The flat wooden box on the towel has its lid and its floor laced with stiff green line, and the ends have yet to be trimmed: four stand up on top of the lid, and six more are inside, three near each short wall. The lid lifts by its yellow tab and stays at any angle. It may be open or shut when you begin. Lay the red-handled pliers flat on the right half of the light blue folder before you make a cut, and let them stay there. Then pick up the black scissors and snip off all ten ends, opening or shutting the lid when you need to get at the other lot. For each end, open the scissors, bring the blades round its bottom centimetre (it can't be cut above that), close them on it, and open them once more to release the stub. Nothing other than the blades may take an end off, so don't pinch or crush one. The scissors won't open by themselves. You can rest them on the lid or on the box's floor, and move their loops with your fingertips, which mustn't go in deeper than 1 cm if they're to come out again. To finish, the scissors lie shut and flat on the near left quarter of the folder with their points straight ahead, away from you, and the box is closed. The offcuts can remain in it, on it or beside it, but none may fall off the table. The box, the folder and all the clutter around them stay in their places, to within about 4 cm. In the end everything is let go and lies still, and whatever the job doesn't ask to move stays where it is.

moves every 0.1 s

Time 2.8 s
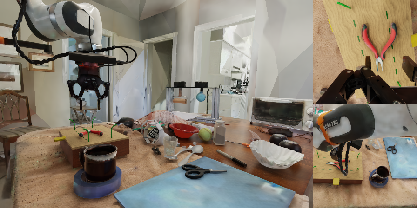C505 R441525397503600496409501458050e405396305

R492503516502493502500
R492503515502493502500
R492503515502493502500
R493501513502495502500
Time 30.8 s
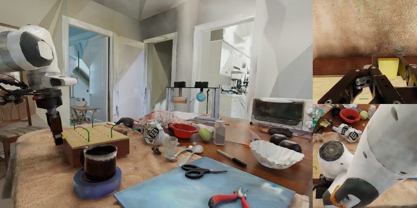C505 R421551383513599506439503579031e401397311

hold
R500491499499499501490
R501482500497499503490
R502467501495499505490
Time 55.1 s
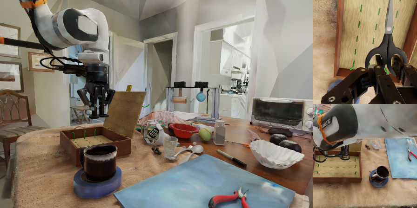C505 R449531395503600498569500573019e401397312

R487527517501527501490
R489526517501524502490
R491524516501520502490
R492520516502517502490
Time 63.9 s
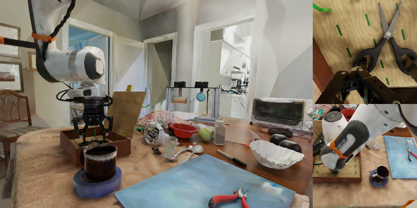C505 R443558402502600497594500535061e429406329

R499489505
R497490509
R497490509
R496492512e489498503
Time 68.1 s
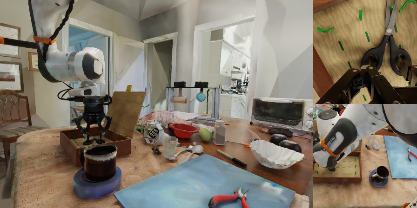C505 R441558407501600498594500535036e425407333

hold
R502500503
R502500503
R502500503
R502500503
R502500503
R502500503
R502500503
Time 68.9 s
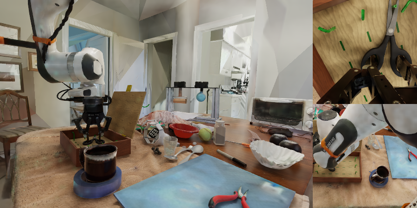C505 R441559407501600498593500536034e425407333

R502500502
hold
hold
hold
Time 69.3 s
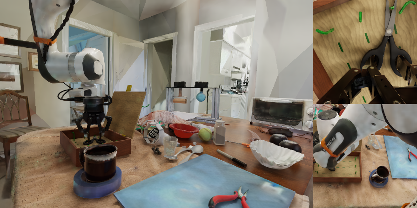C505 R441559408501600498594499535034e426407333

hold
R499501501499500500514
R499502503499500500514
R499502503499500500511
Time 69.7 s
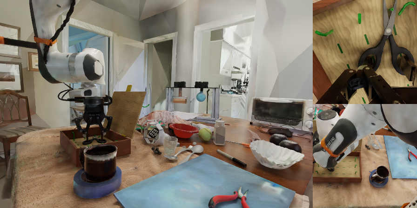C505 R441559408501600498594499535047e426408333

R499501502
hold
hold
R499500498
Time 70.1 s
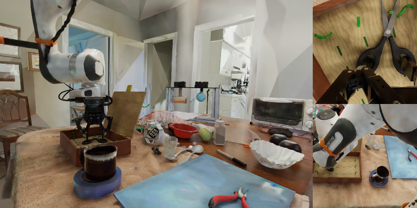C505 R441559409501600498594499535048e426408334

R499500498
R499500498
R499500498
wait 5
R499501499500500500513
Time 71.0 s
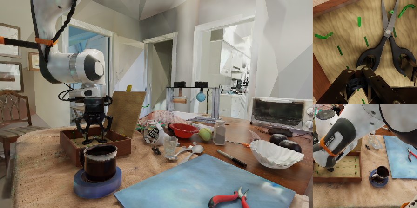C505 R441559409502600497594499535049e426408334

R499501500500500500513
R499501500500500500511
hold
R501494500
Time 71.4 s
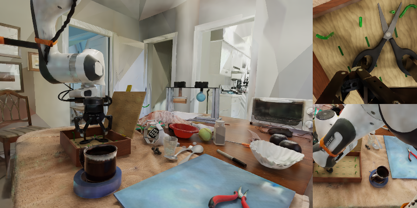C505 R441559409501600497594500535061e426408334

R501487500
R504487492
R506487486e485489486
R509487478e484487482
R511487472
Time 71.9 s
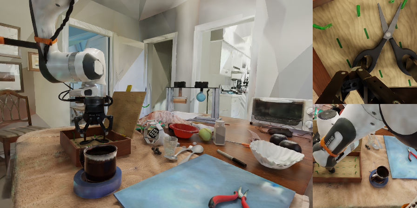C505 R443559405501600495594500534061e425407333

R511487473502494501500
R512488476503489501500
R509489485504490501500
R507490493504493501500
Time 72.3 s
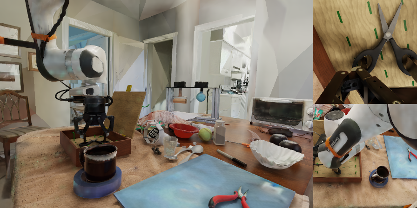C505 R445558398501600494591502540061e423405330

R504491498504479501500
R502492501504464502500
R497492506504468502500
R493492511504479501500
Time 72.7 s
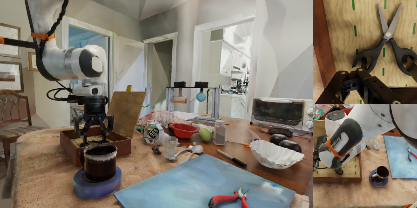C505 R445558398501600494579503562061e423405329

R491492514505489500500
R491493516504494500500
R495493514504496500500
R496495514504497500500
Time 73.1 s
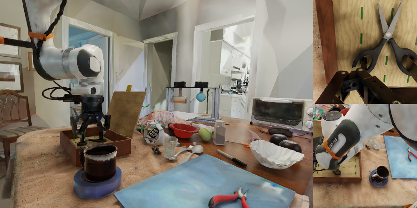C505 R442557400501600495575503566061e423405329

R497496514504498500500
R496498515503498500500
R496498515503498500500
R497501515503499500500
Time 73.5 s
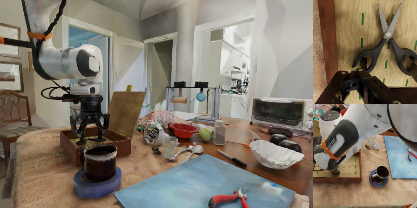C505 R440557402501600495574503567061e422405330

R498504513503499500500
R499505512
R500503511503500500500
R502501511503500500500
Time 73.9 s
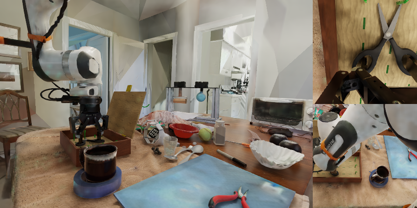C505 R439558402500600494574503567061e423406331

R503499511504500500500
R503498510504500499500
R503498510504500499500
R503499507
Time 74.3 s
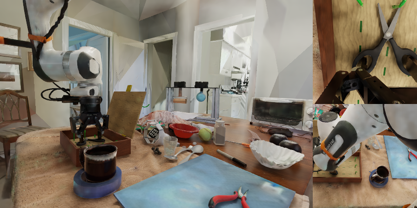C505 R439558404501600497574502567061e423406331

R502499504
R501500502
hold
hold
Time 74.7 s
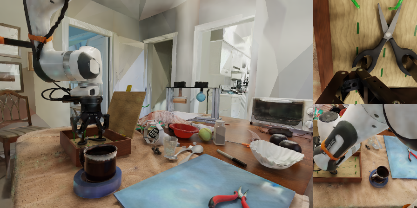C505 R440558405501600498574501567061e423406331

hold
hold
R500501500499500500460
R500501500499500500460
R500501500499500500460
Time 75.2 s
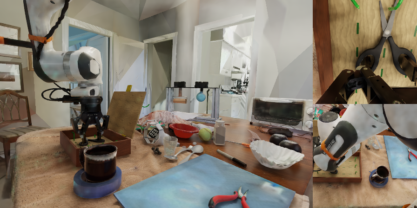C505 R440558405501600498574501567046e424406332

R500501499500500500469
R500500499500500500478
R500500499500500500487
R500500499500500500489
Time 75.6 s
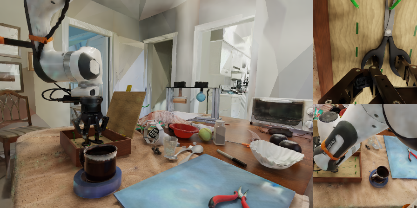C505 R440558405501600498574501567031e424406332

R500500499500500500489
R500500499500500500489
R498502501500500500518
R497503502500500500518
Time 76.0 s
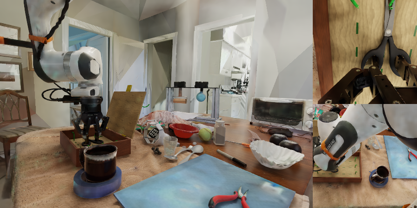C505 R440558405501600498574501567034e424406332

R497503502500500500518
R497502503500500500510
R499501503
R499501502
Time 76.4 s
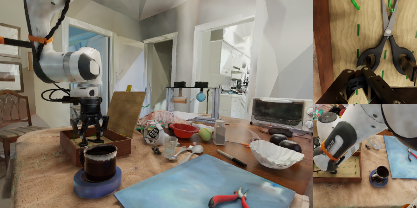C505 R439559405501600498574501567049e424406332

R499501502
R499501502
R499501502
R499501502
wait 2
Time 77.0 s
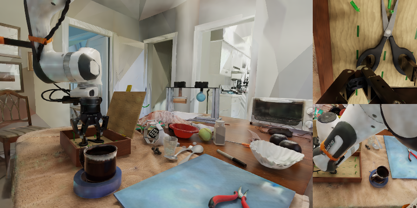C505 R439559406501600498574501567049e424406332

hold
hold
R500501500500500501512
R500502501500500501513
R500502501500500501511
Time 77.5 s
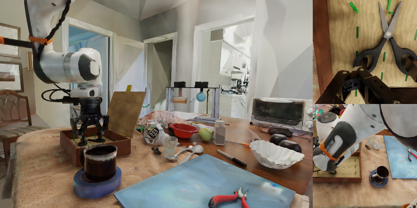C505 R439559406501600498574501567060e424407333

hold
hold
hold
hold
R500493499
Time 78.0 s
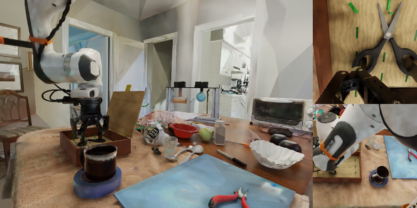C505 R439559406501600498574501567061e424407333

R500486499
R500486499
R500487498
R506488490
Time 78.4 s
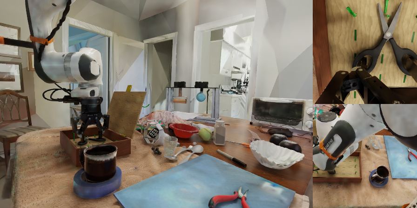C505 R439559407500600499574501567061e424407333

R511488483
R517487476
R520487470
R517487472499494499500
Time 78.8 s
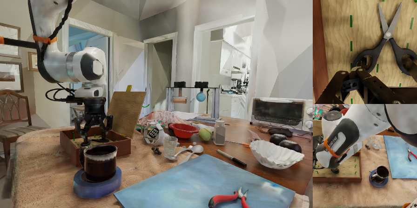C505 R444559403500600498574502567061e425406331

R513488475499489499500
R507488482500490499500
R502489487500493499500
R500489490500481500500
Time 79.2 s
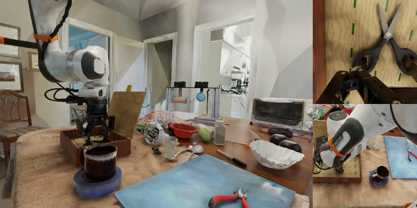C505 R446558400500600497568502573061e426406329

R499489492500467500500
R491489496500471500500
R484490499500481499500
R481490501500490499500
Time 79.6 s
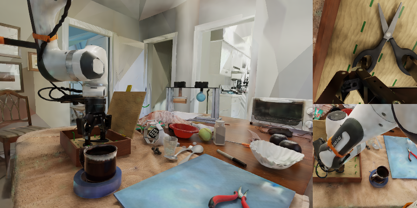C505 R444558401499600498550502587061e425405329

R481491501500494499500
R484491500500496498500
R489492498
R491493498
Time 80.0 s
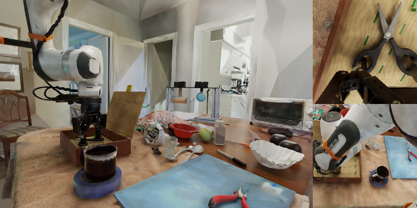C505 R439558403499600498546502589061e424405330

R492494498
R491495498
R492496498
R492498498
